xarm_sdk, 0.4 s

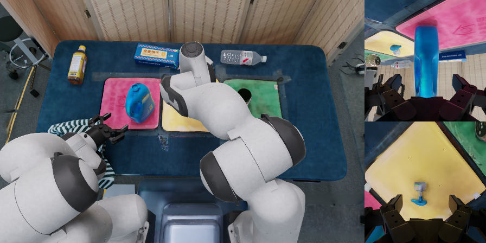R 536 -4 143, 10 -3 -99, -65 -76 -4, 75. L 387 299 154, 75 -51 -42, 56 83 0, 85. Camera -38 15 1141, 40 2 -92, 3 -100 -1
right.set_servo_cartesian([535.6, -3.5, 142.9, -177.8, -5.5, -40.6])
right.set_gripper_position(750)
left.set_servo_cartesian([387.5, 298.6, 153.7, -179.8, 65.1, 146.3])
left.set_gripper_position(846)

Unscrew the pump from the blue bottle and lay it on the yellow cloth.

right.set_servo_cartesian([524.1, -10.2, 144.0, -179.8, -5.8, -41.0])
right.set_gripper_position(754)
left.set_servo_cartesian([387.6, 298.7, 152.2, -179.7, 65.1, 146.4])
left.set_gripper_position(848)
